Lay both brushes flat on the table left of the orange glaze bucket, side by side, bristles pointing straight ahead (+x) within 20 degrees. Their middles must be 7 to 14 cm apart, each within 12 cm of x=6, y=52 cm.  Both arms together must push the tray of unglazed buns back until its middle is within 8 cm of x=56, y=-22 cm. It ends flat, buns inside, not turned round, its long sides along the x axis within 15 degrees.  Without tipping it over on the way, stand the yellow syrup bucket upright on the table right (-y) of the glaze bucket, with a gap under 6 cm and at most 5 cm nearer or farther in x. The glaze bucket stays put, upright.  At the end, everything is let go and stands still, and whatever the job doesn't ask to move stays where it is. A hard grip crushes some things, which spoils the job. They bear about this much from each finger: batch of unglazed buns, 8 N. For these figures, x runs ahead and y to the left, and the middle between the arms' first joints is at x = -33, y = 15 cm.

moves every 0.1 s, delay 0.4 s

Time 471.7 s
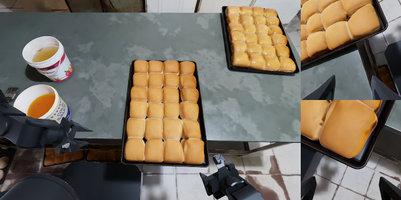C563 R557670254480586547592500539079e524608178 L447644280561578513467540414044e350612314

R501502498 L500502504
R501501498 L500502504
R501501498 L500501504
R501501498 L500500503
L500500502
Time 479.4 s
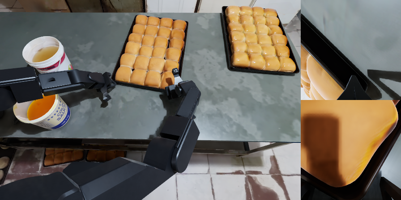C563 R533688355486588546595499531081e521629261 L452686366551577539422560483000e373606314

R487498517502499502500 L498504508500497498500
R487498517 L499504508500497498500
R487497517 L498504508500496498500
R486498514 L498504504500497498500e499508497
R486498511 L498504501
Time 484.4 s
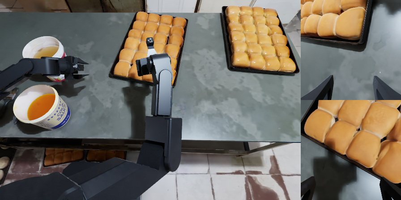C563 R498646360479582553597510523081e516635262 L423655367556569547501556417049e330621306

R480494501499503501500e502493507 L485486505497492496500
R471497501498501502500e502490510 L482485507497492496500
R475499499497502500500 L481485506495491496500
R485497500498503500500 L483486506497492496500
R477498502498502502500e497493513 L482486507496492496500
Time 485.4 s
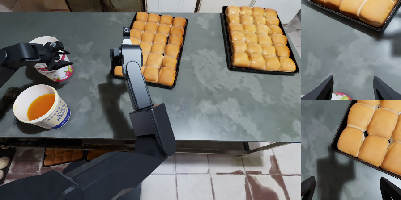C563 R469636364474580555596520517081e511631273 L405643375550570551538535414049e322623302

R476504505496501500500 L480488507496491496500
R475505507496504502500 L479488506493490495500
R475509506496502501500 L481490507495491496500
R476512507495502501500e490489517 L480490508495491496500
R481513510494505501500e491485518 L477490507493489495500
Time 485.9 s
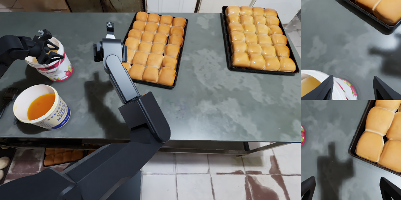C563 R455632367472579555596524514081e506627283 L395638378546572551553523419049e319623300

R488511508495503499500 L479492508495491497500
R485511509495504500500 L477493509495491496500
R478514509494504501500 L476493509492489495500
R480513508494503501500e487490514 L478493508494490496500
R481511509495504501500e487487515 L477494508495490496500
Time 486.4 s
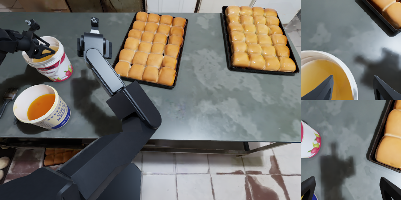C563 R438630371469578554595529512081e498623293 L385634381544575550569508428049e317623299

R483512511495505499500 L476493508493489495500
R488513511495504500500 L479494508495491496500e491489502
R478514508494502501500 L476494509494490496500e488486502
R480514511494505501500 L472493509493488497500
R487514510495505500500e485491510 L481494507495491498500
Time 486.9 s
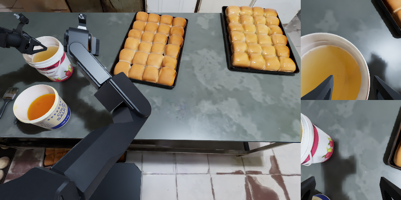C563 R427629375468579553594533508081e489620300 L376634383542578547579494440049e315623298

R482513508495503500500e483491510 L481496506495491496500
R483513511494504499500 L476496507493489494500e490487501
R488514511495505500500 L479495508495491496500e488484502
R482513509495504501500 L473497508495490499500
R483515512495505501500 L477499506493488496500
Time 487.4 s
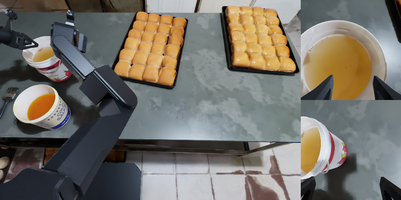C563 R412629378465579550593537507081e478617306 L366633386540580544587481455049e311620298

R489516511495505500500 L484501505494491497500
R487516509495504500500 L482500505495491496500e492488501
R492520512495505500500 L481500505495490495500e490486501
R491522512494504500500 L475501505495491500500
R496519506495503500500 L486500504497495499500
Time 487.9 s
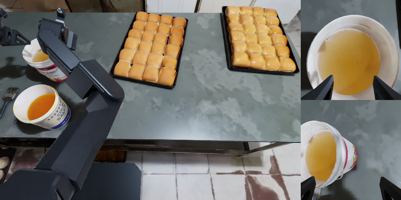C563 R398629383463579549592540504081e467614309 L356634388539582541592470475049e308616298

R502519507496504499500 L494500503498496499500
R504520508496504499500e496497501 L493500502498495499500e495489502
R501521507495503499500e495496502 L492501502497496499500e493487501
R502519506496502498500 L488500503498496502500
R503519505496502498500 L491498504499496500500
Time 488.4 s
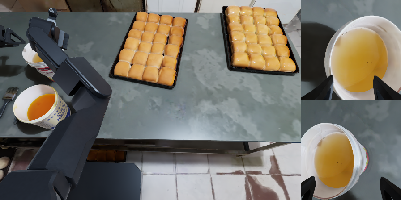C563 R391631387463579550591542501081e458612311 L349636389540583539592461490049e305613298

R504521504496503498500 L494499502499497499500
R505520504496503498500 L494499502498497499500e495490501
R504519504496503499500 L493500502498497499500e494488501
R505518504496503499500 L490499503499498502500
R507517502496502499500 L494497503
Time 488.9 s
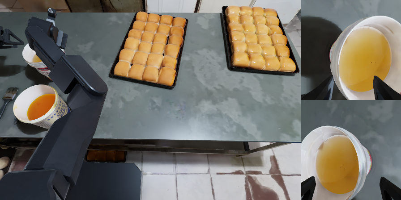C563 R388633389463579549591542501081e455611312 L346637389538584538592460497049e303611298

R510515502496502499500e504498501 L498497502
R511514502496503499500e505499501 L500497502
R515513504498503497500 L500496502
R516515504497504497500 L500496502
R511514502497503499500 L499496502
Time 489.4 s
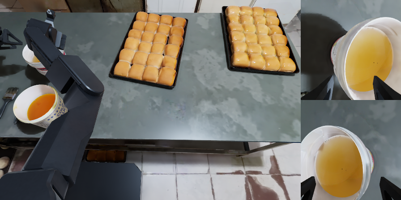C563 R384634389461579548590543501081e453611312 L344638389539584537591458501049e302609298

R509509502
R507505501
R506505501
R503504500
R501503499
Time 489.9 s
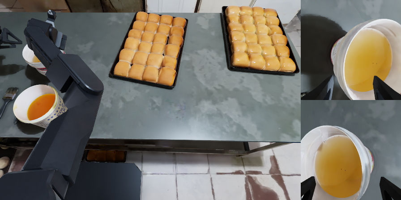C563 R386635390464580548591542499081e453610312 L344637389538584537591458500049e302608298

R500502499
hold
hold
hold
R499513504500500500470 L502514504
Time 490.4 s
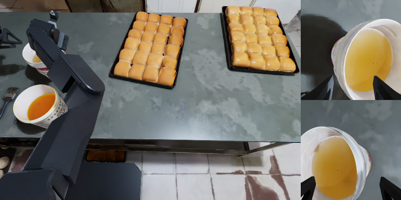C563 R387636390464580548591541498081e454610312 L344637389538585537591459500049e302608298

R498524508500500500470 L505524508
R498531506498500499482 L507531507
R496525503 L512526505
R489515501 L513524502
R486509499 L510523500
R488509498 L508522499
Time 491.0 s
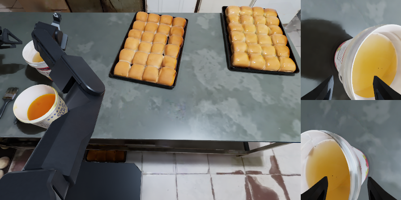C563 R391645393467581549592539497048e453611312 L342642393537584540591459501049e303609299

R490509498 L509520499
R490507498 L510517499
R489505498e495496501 L510516499
R489506497e495495502 L510516498
R493505500 L510517498
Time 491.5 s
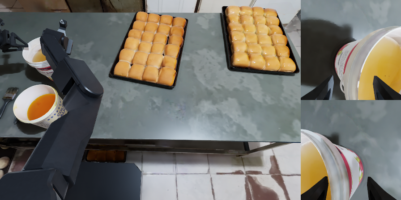C563 R390651395467581549592539497049e452613311 L343647394537584539591459501049e306610300

R494502500 L510515498
R495499500 L510512498
R494497500 L510509498
R493497500 L510508497
R494497499 L510508497
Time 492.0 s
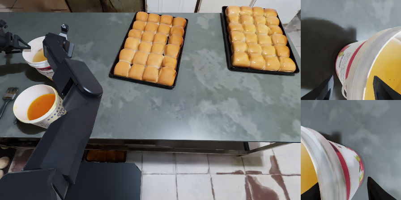C563 R389655394466581548591540497049e451613311 L343651395537584539591459502049e307611300

R494498498 L510508497
R494497499 L509506498
R494497499 L504502499
R496497499
R499498501
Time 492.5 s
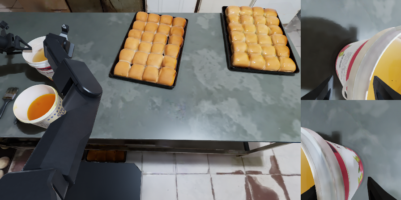C563 R389656394466581548592540497049e451613311 L344653394538584538591459501049e307612300

R501498501
R501498501
R501498501
R501498501
hold
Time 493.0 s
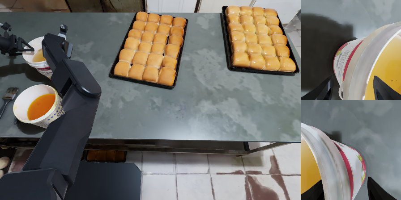C563 R387655394465581547591541498049e450613311 L345653394538585538591459501049e308613300

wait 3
R501501500500501500460 L499500500500499500460
R500500499500500500460 L499500499500499500460
R500501499500500500464 L500500498500500500464
R501503498499500500478 L500500499500500500477
R501503498499500500478 L500501499500500500477
R501504499499500500478 L501500499500500500477
R501497499 L500493499
R501490498 L501486499
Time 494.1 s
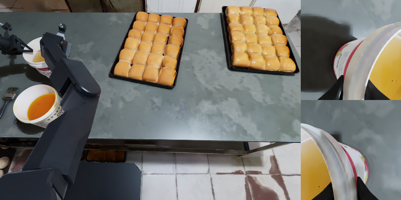C563 R386654394465581548591541498023e450612311 L346653394538585538591459500023e308613300

R501483499 L500479501
R498476500 L498476502
R497464502502499502490 L497465504
R497453504504499502490 L497453506503499499490
R506439506506499502490 L506439508505500499490
R515427508508500502490e527472511 L516427511508501499490
